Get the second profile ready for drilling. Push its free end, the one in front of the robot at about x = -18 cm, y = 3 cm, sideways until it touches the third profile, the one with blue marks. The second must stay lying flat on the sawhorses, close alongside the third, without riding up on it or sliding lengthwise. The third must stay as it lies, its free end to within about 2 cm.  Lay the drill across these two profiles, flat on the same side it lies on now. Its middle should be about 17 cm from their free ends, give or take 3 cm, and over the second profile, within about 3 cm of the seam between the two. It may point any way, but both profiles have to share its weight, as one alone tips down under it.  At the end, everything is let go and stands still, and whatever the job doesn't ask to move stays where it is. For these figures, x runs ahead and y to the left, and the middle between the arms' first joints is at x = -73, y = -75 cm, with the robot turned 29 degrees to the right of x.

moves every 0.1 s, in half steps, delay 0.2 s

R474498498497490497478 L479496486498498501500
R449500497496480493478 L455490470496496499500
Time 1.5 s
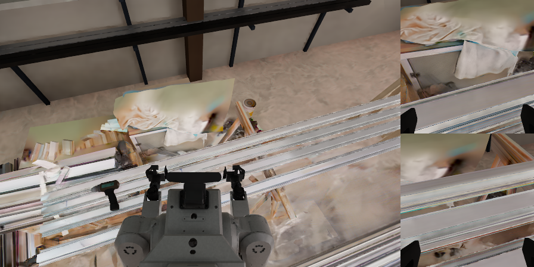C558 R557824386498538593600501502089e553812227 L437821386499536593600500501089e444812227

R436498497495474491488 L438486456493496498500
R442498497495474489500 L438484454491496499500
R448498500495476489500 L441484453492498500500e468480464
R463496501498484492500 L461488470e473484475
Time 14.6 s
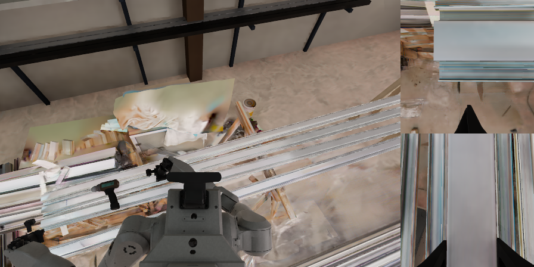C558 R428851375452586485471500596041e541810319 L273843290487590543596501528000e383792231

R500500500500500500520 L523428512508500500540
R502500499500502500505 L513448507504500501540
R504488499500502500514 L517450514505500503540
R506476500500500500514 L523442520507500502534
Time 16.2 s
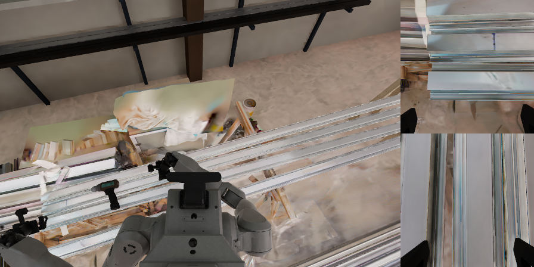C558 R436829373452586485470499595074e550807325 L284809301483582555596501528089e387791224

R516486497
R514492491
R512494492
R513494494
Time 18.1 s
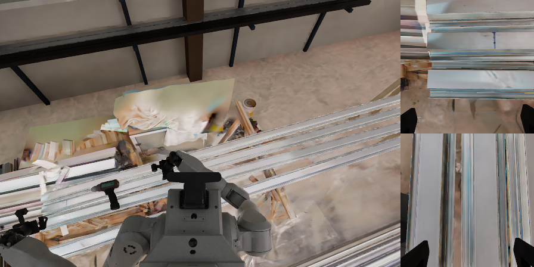C558 R442823372452586486471499596074e556808324 L284809300483582555596500529089e387793227

L515482548506502513500e506496486
L522482556507502515500e507496483
L528480564507502517500e509494481
L538480570509502516500e510494478
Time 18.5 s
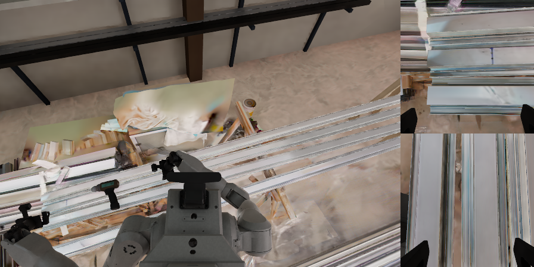C558 R442823372452586486471499596074e556808324 L285807309478578558596507528089e388793225

L550480572510502513500e511492476
L557482570512500511500e513492475
L568482569511498509500e513490473
L577486566513498507500e514490471
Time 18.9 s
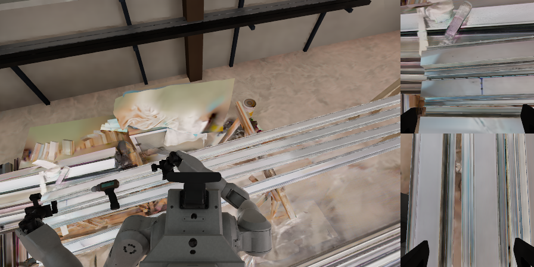C558 R442823372452586486471499596074e556808324 L293803323470570564595515528089e390792221

L585490564512498505500e514488471
L591494556511496501500e514488471
L596498547508494498500e514486471
L602500537507494496500e514486471
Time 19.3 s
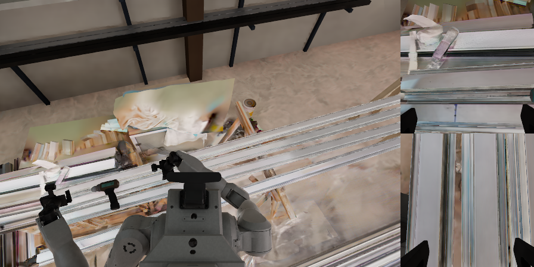C558 R442823372452586486471499596074e556808324 L307800337465563570593517532089e392790216

L603506529504494492500e514486471
L602510518501494491500e514484471
L600512511499494490500e513484473
L598512505498494488500e513486473
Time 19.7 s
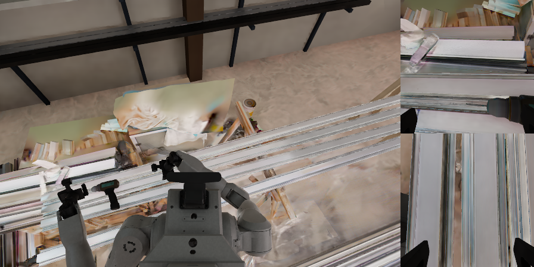C558 R442823372452586486471499596074e556808324 L327801345464560571592511538089e395788211

L593512496496494489500e513486475
L586512492495494489500e512486477
L576512489495496489500e511488480
L565510488495496491500e509490482
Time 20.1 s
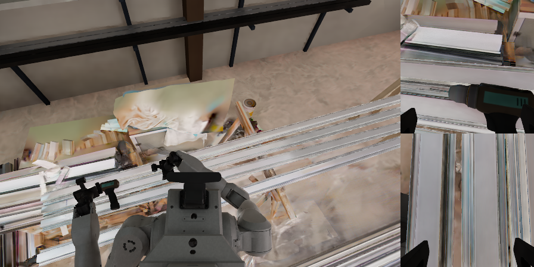C558 R442823372452586486471499596074e556808324 L345803346465564569591504542089e397785207

L550508486494496494500e508490485
L539508490494498495500e505492490
L524504495e503496495
L511502496e501498497
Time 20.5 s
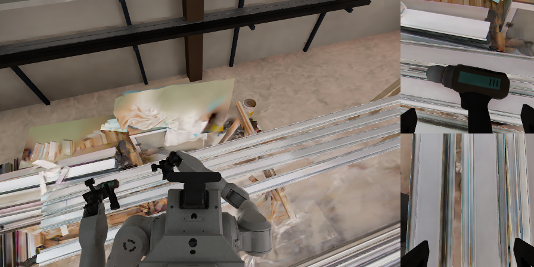C558 R442823372452586486471499596074e556808324 L357805344467568565589500545089e399783204

hold
hold
hold
hold
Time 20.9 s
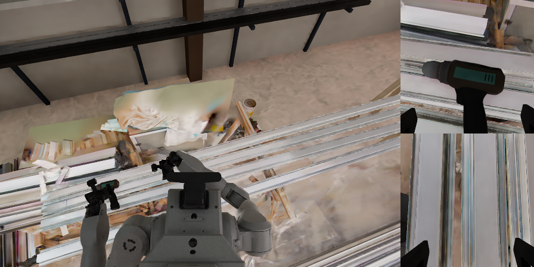C558 R442823372452586486471499596074e556808324 L359806344467569565589501545089e399783203

L501522502497502497500
L499542504494502495500
L496564508491504497500
L495568510491504497500
L493558513492504496500
L495530510
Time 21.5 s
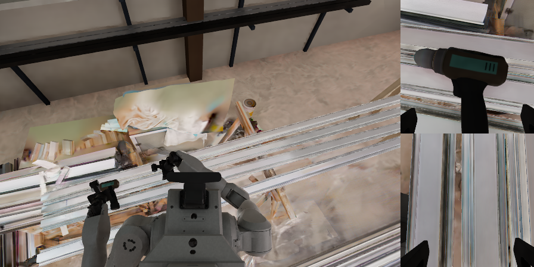C558 R442823372452586486471499596074e556808324 L360815343470573561590500544089e398783204

L495524510498502501500e480492508
L496528508497502499500e477492507
L498530507
L493526504496502499500
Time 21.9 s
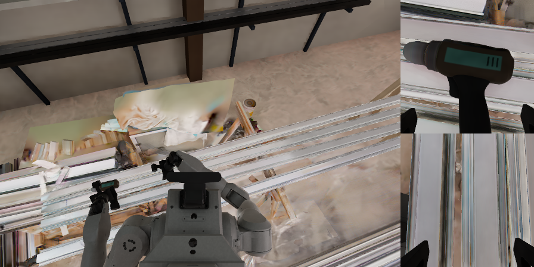C558 R442823372452586486471499596074e556808324 L360823345472575560590499543089e395783205

L495520506
L499518504
L497514505498502501500
L498514507
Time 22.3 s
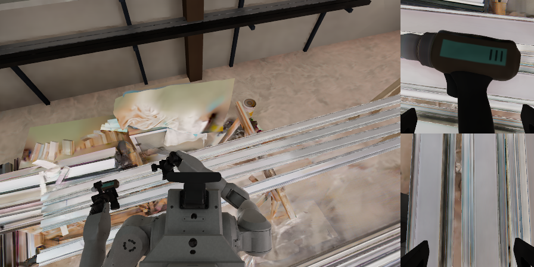C558 R442823372452586486471499596074e556808324 L359828345473577558591500542089e393782206

L498514507497502499500
L498510507
L497504505
L497500505
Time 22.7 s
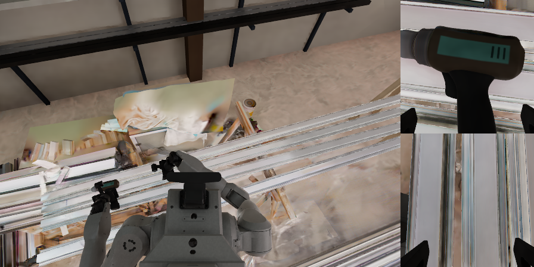C558 R442823372452586486471499596074e556808324 L359831345474578557591500541089e392782207

hold
hold
hold
hold
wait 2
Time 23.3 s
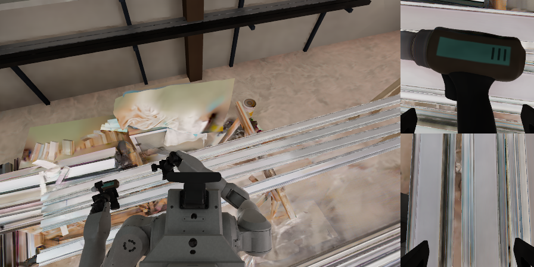C558 R442823372452586486471499596074e556808324 L359831346474578557591500541089e391782208

hold
L498524507497500499500
L496542514495500497500
L497540516495500497500
L496526514496500499500
L497524509e478494515
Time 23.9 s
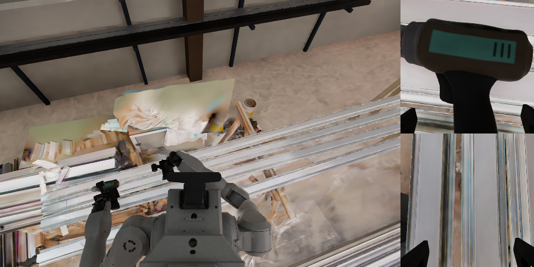C558 R442823372452586486471499596074e556808324 L359837347476580555591499541089e390783210

L499524509e476490512
L495522504496500499500
L494518500
L496516501
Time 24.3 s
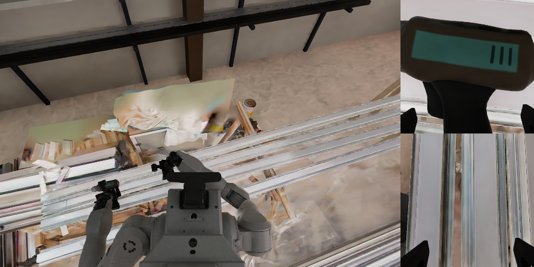C558 R442823372452586486471499596074e556808324 L359841349477581554592499540089e387784213

L501514504
L501516502e483492507
L497512503498500501500e482490508
L495506504498500501460
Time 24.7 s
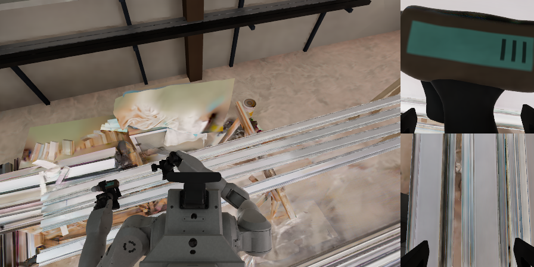C558 R442823372452586486471499596074e556808324 L359845349477582553591499541089e386784214

L496502499498498501460
L499502496500498500460
L499502498500498500460e496496499
L499502498498500501460e494494500
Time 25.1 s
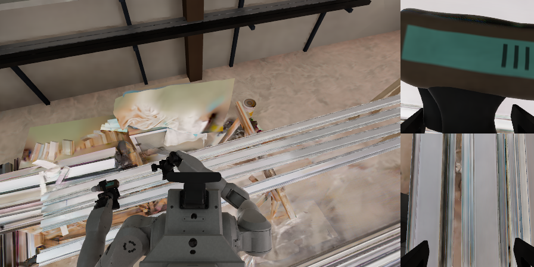C558 R442823372452586486471499596074e556808324 L358846350477582553592500540072e384783216

L499500498500500500460
hold
hold
hold
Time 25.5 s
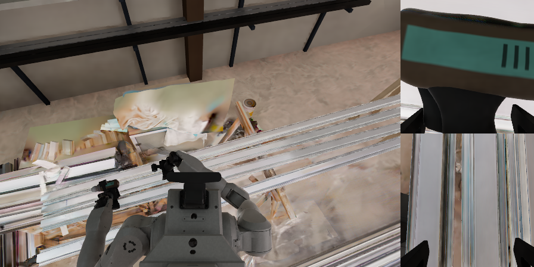C558 R442823372452586486471499596074e556808324 L358846350477582553591500541072e384783216

L499480498
L499460496
L477438488
L458414492
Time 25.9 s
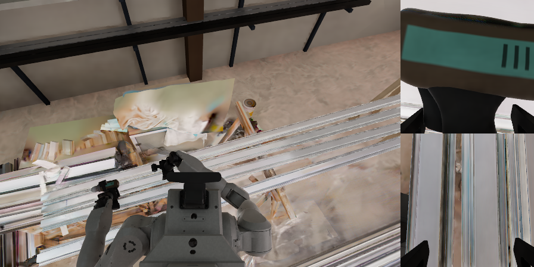C558 R442823372452586486471499596074e556808324 L359845349478583552591499541072e384782215

L461426508508498506490
L480446523509500508490e484486503
L506472525509502503490e486494509
L508474525509504501490
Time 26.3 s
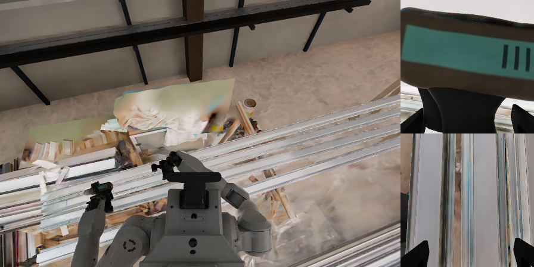C558 R442823372452586486471499596074e556808324 L352838343477585548591501543072e383778211

L495468525510502505490
L489466526510500505490
L493472523508500504490
L500484515
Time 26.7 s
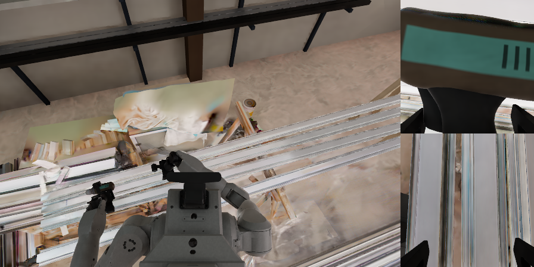C558 R442823372452586486471499596074e556808324 L354838344479585549591499541072e382777212

L502494506
L500500500
hold
hold
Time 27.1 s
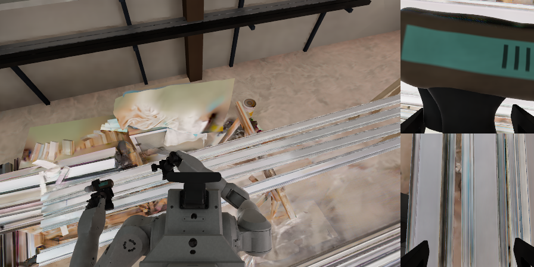C558 R442823372452586486471499596074e556808324 L354835347478583551591499541072e381777212

L476500489503502501490
L454500481504504501490
L428500470503504503490
L418504465499504504490
L422504466503504501490e506490486
L456504480e525520492
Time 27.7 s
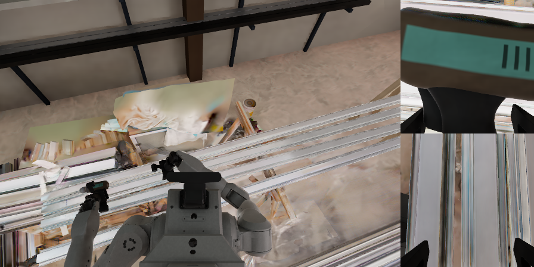C558 R442823372452586486471499596074e556808324 L345834344479581554592499538072e379772210

L454502481504500501490
L449504476504504499490
L427504468503506501490e503498495
L433498475e519522500
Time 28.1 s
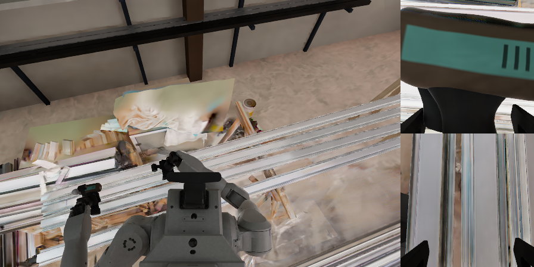C558 R442823372452586486471499596074e556808324 L335834340481580557594497534072e380772208

L442498481506500500490
L452504479506504494490
L437504473503506497490e499504504
L421508468501502504490e507520510
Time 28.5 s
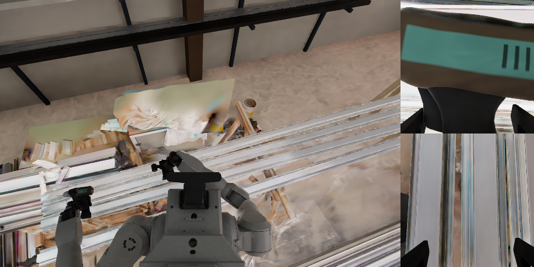C558 R442823372452586486471499596074e556808324 L324834335482578559595498531072e381772208

L433512479507498502490
L472516490505500496490
L489526493
L491528499e527546519
